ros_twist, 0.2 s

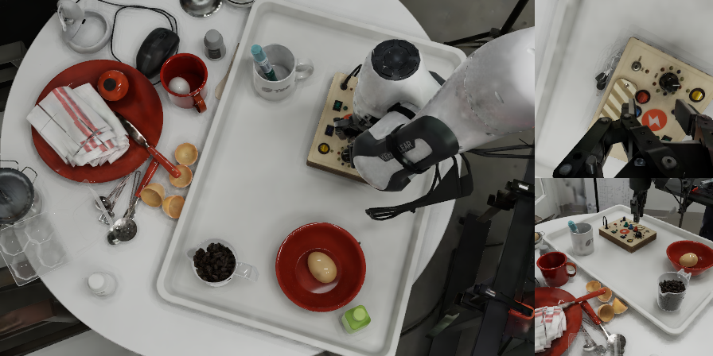R 477 -129 101, 0 -1 -100, 89 46 0, 45. Camera 485 363 1427, 10 -26 -96, -94 -35 0

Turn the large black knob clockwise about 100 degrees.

twist: {linear: {x: 0.000, y: 0.000, z: 0.000}, angular: {x: 0.00, y: -0.01, z: 0.00}}
gripper: {position: 0.045}
